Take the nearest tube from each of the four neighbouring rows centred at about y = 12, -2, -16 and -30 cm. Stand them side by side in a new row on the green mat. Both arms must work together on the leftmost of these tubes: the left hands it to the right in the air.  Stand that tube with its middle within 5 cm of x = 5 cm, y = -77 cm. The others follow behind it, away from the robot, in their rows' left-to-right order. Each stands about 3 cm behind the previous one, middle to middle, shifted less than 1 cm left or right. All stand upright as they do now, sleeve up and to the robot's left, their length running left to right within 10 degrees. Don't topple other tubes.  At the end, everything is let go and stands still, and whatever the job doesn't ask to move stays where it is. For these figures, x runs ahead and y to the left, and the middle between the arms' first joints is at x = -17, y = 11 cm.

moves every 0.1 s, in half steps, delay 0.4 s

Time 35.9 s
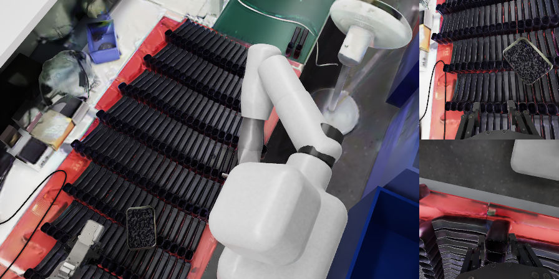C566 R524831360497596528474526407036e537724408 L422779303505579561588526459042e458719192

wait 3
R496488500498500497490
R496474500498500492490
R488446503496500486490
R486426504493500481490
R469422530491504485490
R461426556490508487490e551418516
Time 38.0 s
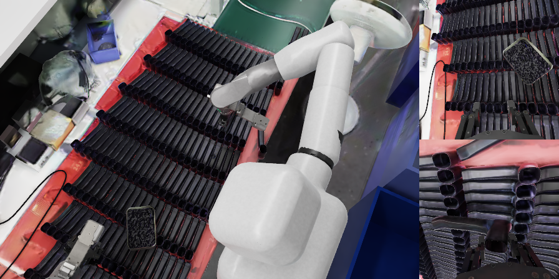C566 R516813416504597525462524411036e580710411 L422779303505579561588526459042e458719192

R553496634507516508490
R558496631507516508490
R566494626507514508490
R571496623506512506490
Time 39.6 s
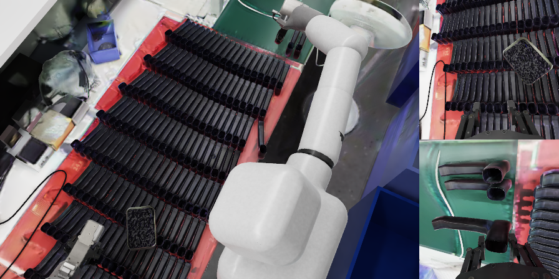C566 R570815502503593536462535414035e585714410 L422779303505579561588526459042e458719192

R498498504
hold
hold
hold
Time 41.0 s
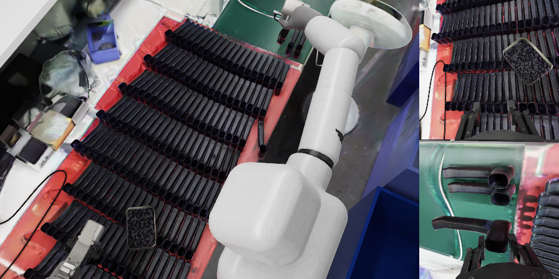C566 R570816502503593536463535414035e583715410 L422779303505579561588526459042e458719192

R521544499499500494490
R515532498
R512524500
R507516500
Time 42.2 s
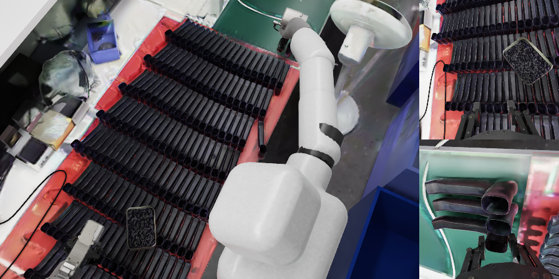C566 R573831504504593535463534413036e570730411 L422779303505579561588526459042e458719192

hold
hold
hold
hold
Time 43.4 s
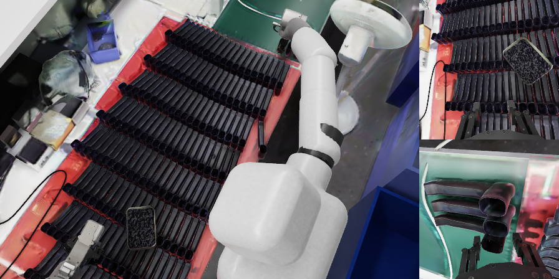C566 R574830503506594535465534413049e573726411 L422779303505579561588526459042e458719192

R415476390492518519500
R430490379491508505500
R432500368492498498500
R447502369493494492500
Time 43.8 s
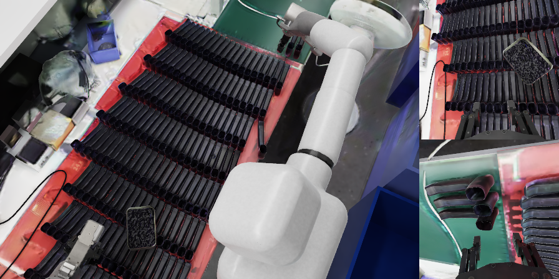C566 R569819493499595533446527420049e590714408 L422779303505579561588526459042e458719192

R451500364491486489500
R455498364491482489500e511482491
R461498362493480488500e504480495
R475500358492476484500
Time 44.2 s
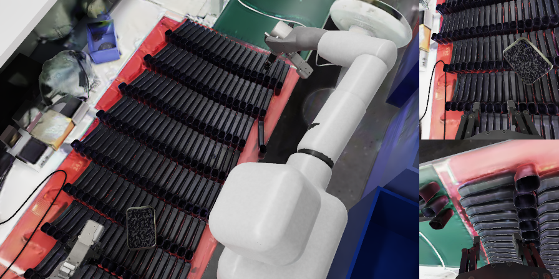C566 R557817468500596528441522423049e602711402 L422779303505579561588526459042e458719192

R480500358492472484500
R479498361492470486500
R488502356491466485500
R492502355490462483500
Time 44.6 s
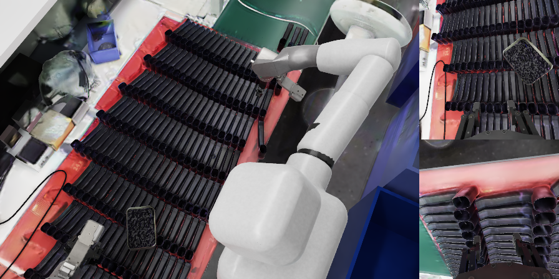C566 R549818437508597522455523414049e604709400 L422779303505579561588526459042e458719192

R502508363486460480500
R507512377485458479500
R510512412490468483500
R507510442494476490500
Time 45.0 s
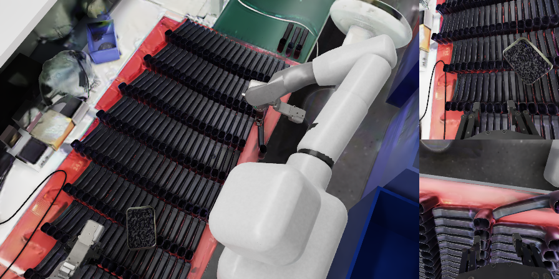C566 R546817409514597520478522405049e601710402 L422779303505579561588526459042e458719192

R505506474497488495500
R501502490
hold
hold
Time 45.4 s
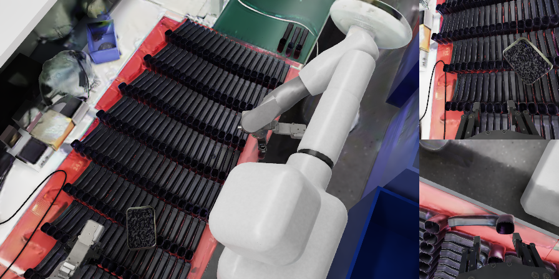C566 R547819392521596517501517401049e594712406 L422779303505579561588526459042e458719192

hold
R502510503500498504500
R503520505501496509500
R507524500498498513500
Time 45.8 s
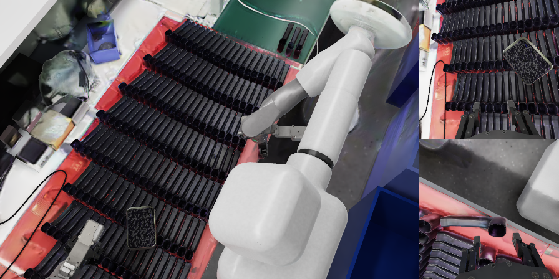C566 R548820389522596516505516401049e592713407 L422779303505579561588526459042e458719192

R505524497499500517500
R507524496499502526500
R506524494498502532500
R512524493498502532500
R510526494499502533500
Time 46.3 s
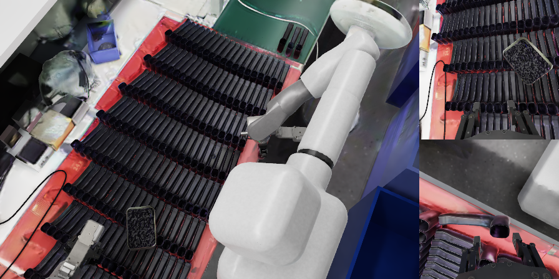C566 R547823391513598518506517402049e595712405 L422779303505579561588526459042e458719192

R514520492498502524500
R517516497498502513500
R510508501499500505460
R508502502500500500460
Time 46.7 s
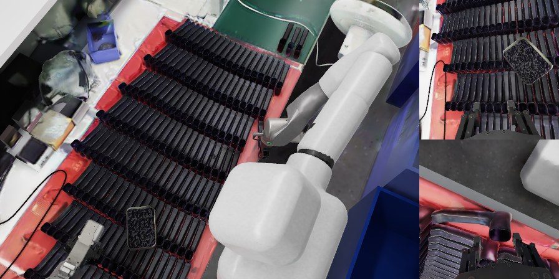C566 R545828390488598518502518402049e604707400 L422779303505579561588526459042e458719192

R504500502500502500463
R501500502500502500466
R501500502500500500466
R501500502502500499466
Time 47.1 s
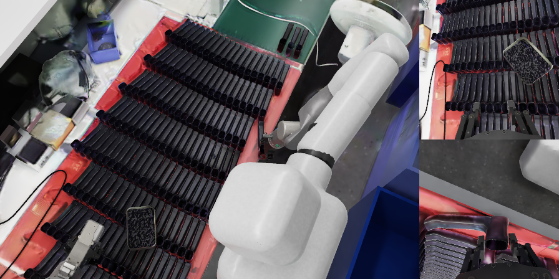C566 R547831390479596517500517401035e606704398 L422779303505579561588526459042e458719192

hold
hold
hold
hold
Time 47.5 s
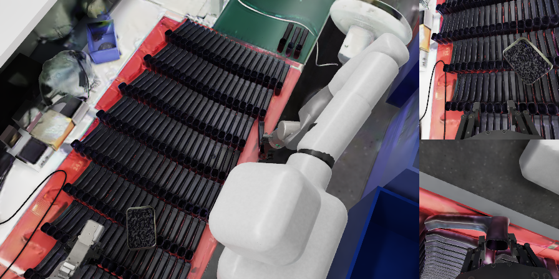C566 R547831390479596517499517401034e606704398 L422779303505579561588526459042e458719192

R496488498500500493490
R495476499500500484490
R481446504501498471490
R475430508500500458490
R463450508502496480490
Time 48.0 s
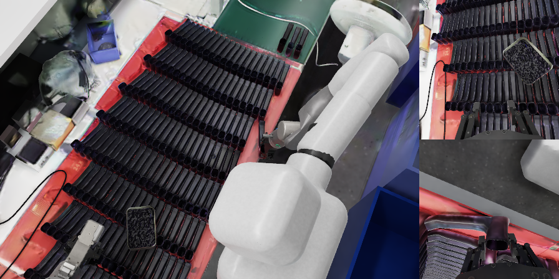C566 R548831390482597517499517402034e606705398 L422779303505579561588526459042e458719192

R470480509
R495496503
R498498504
R498498504
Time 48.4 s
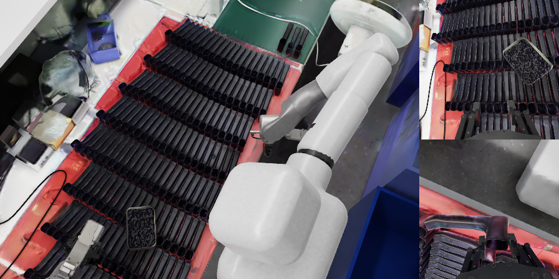C566 R548822389505599515502515401034e603708401 L422779303505579561588526459042e458719192

R498498504
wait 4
R499480498497500483490
R498460497495500468490
R474456527506512480490
R471464553516526492490
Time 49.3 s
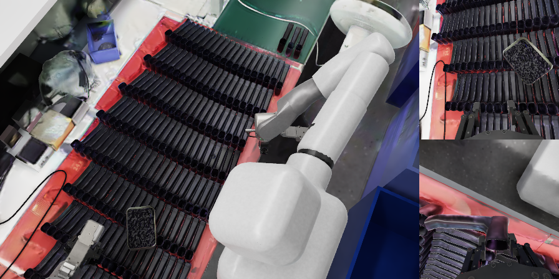C566 R545820390505599516504516401034e601709402 L422779303505579561588526459042e458719192

R477482593519542505490
R480494626521552515490
R494500646520550521490
R502502646516540523490
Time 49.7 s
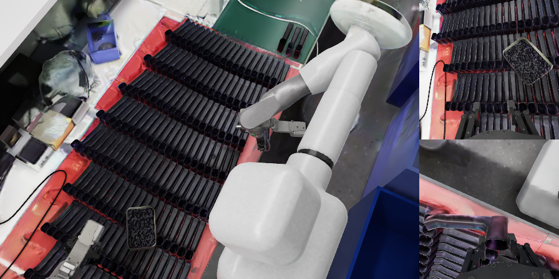C566 R545813392522596515499516401034e595712405 L422779303505579561588526459042e458719192

R510502645513532522490
R515500645513528522490
R521500644511524522490
R526500643509520518490e500484500
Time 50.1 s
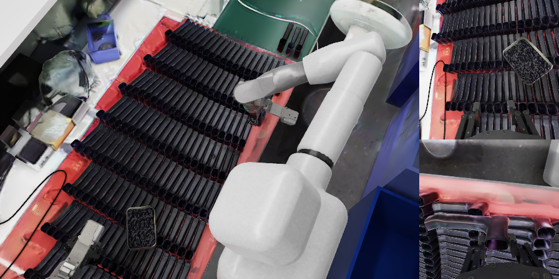C566 R542812420516596522462527411034e599710403 L422779303505579561588526459042e458719192

R534500643509514515490e491486505
R538502641511508514490
R545500636510504513490
R543496637509500511490
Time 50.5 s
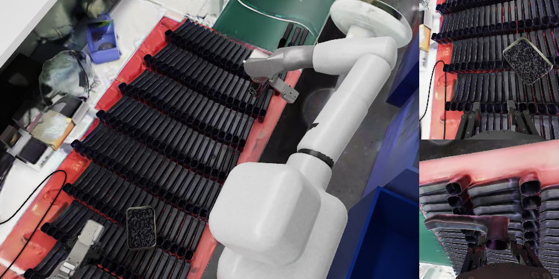C566 R543812446505596527446526420034e603709401 L422779303505579561588526459042e458719192

R550498633509492507490
R552502630510484501490
R555512607508478490490
R554520586506474483490
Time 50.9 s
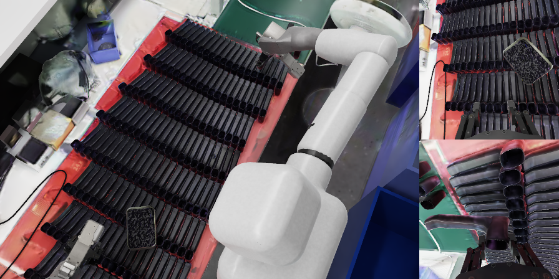C566 R550811474495594534441525423034e600709403 L422779303505579561588526459042e458719192

R536522553504480484490
R526518531502488485490
R511512510499494491490
R504506502
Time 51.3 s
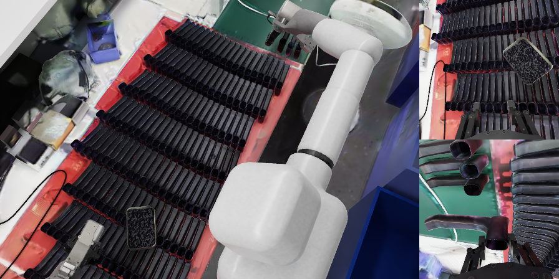C566 R559812498490592539453530417034e592713407 L422779303505579561588526459042e458719192

R503504498
R503504498
R503502498
R502502499
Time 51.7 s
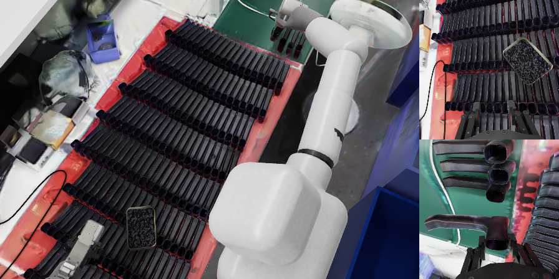C566 R563814504494592540463535414034e586716409 L422779303505579561588526459042e458719192

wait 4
R503514505
R503526510502500499490
R506546513504500495490
R509558518506500494490
R508556509504498495490
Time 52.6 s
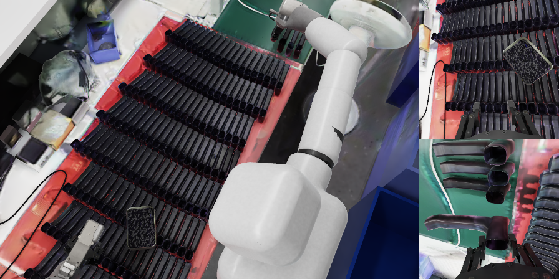C566 R563815504495592540462535414034e585717409 L422779303505579561588526459042e458719192

R511546503
R510532501
R507526500
R505516501
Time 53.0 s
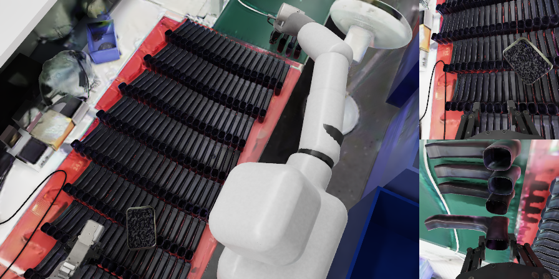C566 R563824507496591542463538415034e578723411 L422779303505579561588526459042e458719192

R505514501
R504510502
R502508499
R500508496498500501516
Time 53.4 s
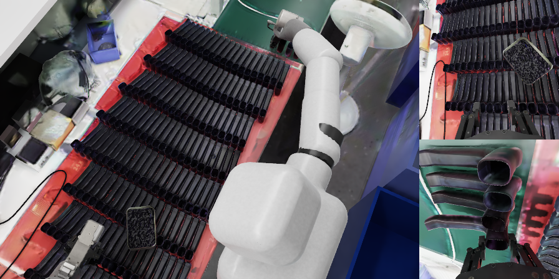C566 R564830507497590542464539415034e574729410 L422779303505579561588526459042e458719192

R499508494498500501516
R497508495499500498514
hold
R496500500
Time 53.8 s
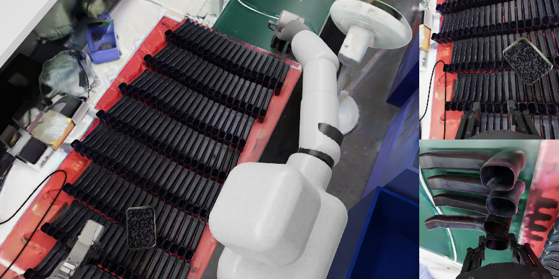C566 R565831508497590543463539416035e572731410 L422779303505579561588526459042e458719192

hold
hold
hold
hold
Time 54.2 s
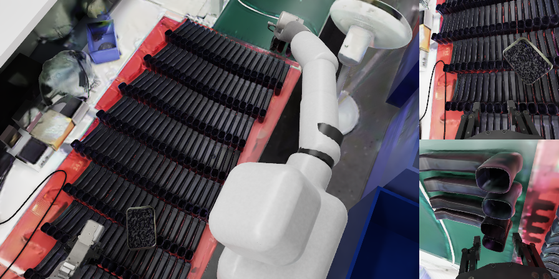C566 R565832508497590543464539415049e572731410 L422779303505579561588526459042e458719192

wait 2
R500490496
R500480493
R501458490
R499446487
R493434481
R486430473
R478430467
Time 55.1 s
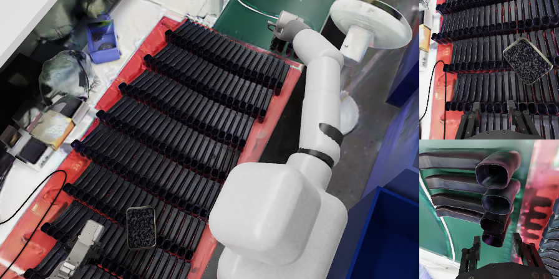C566 R565829506498590543464539415049e576727410 L422779303505579561588526459042e458719192

R473434463
R477454469
R483470480
R492486491
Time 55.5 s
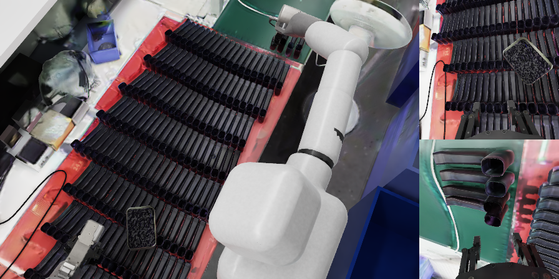C566 R564815501499591542464539415049e588715408 L422779303505579561588526459042e458719192

R497494499
hold
hold
hold
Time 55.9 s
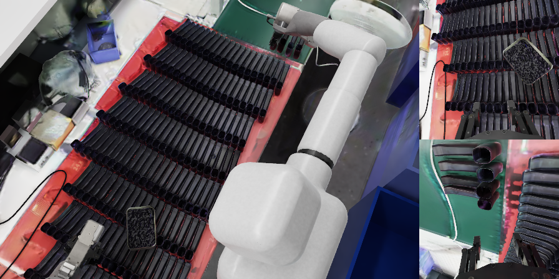C566 R561809496497591542464539415049e595711406 L422779303505579561588526459042e458719192

hold
hold
hold
hold
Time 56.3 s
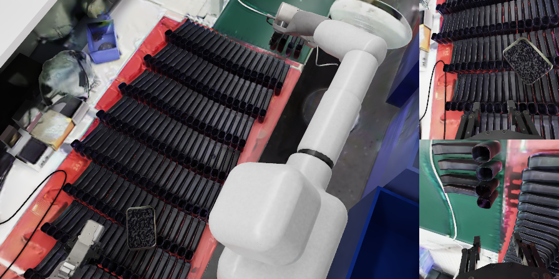C566 R561809496497591542464539415049e595711405 L422779303505579561588526459042e458719192

hold
hold
hold
hold
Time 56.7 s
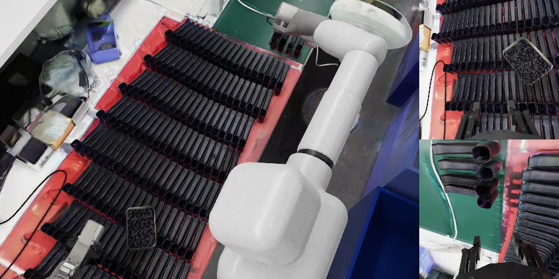C566 R561809496497590542464539415049e595711405 L422779303505579561588526459042e458719192

hold
hold
hold
hold
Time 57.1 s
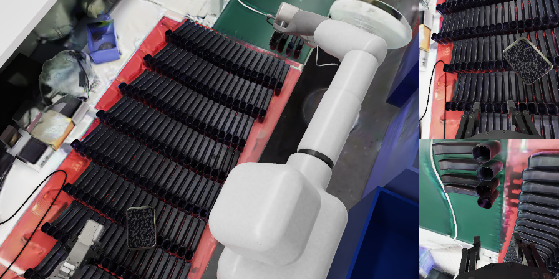C566 R561809496497590543464539415049e595711405 L422779303505579561588526459042e458719192

done
